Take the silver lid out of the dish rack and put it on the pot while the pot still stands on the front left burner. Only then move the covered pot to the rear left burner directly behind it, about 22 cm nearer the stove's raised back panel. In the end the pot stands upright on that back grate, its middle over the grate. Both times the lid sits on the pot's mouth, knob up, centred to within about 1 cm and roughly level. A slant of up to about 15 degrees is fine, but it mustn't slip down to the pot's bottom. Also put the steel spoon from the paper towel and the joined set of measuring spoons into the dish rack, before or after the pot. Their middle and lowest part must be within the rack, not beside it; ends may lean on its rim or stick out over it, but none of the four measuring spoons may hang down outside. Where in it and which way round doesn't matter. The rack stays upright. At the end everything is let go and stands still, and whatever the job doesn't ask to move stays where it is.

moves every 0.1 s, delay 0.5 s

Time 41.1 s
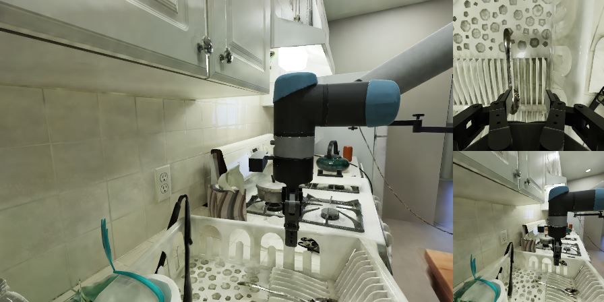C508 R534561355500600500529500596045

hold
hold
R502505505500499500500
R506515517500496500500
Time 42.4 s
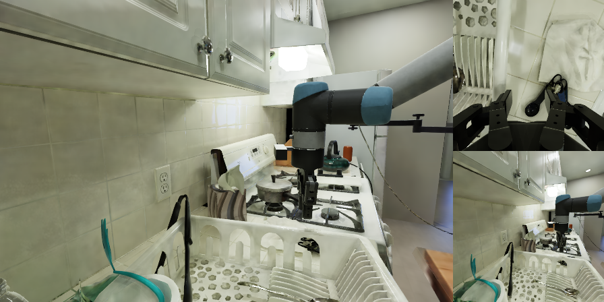C508 R551565384500600500514500599045

R503503502
hold
hold
hold
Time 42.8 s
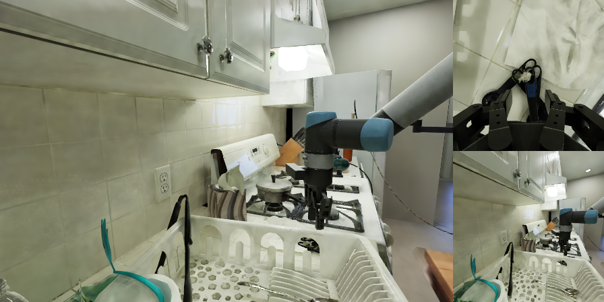C508 R564580399500600500499500600045

R500507500
R500513500
R500517500
R500517500
R500512500
R501512500
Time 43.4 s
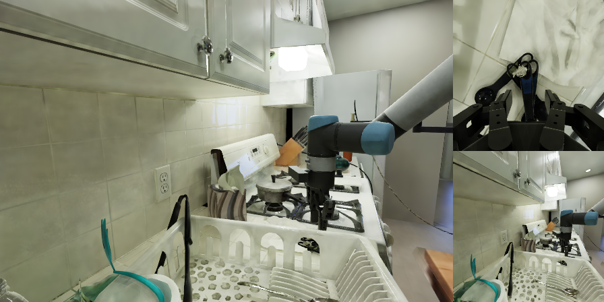C508 R566581400500600500498500600045

R501513500
R501511500
R500509500
R500507500
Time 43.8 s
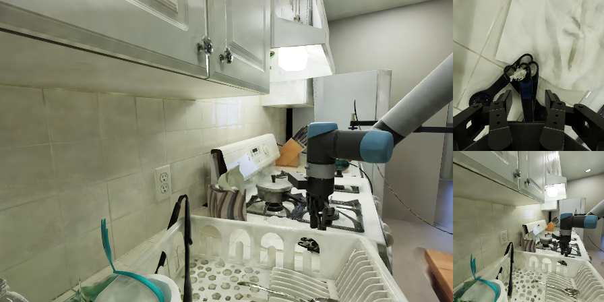C508 R566587400500600500498500600045

R500506500500500500460
R501503499500500500460
R501501499500500500460
R501501499500500500473
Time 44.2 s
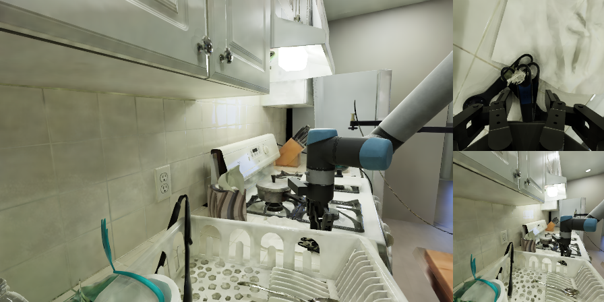C508 R566590400500600500498500600045

R501501500500500499477
R501501500500500499477
R501501499500500500477
hold
